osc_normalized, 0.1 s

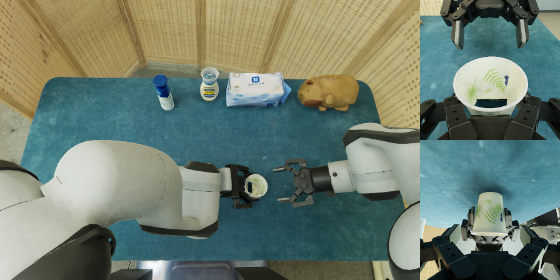R 354 -285 93, -2 86 -51, -100 -3 0, 85. L 353 -223 52, 2 -87 -50, -100 -2 0, 60. Camera 217 -56 846, 36 -2 -93, -2 -100 2

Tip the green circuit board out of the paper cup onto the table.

[-0.003, -0.003, -0.021, 0.006, 0.000, -0.001, -1.00, 0.001, -0.001, -0.007, 0.000, 0.000, 0.000, -0.41]
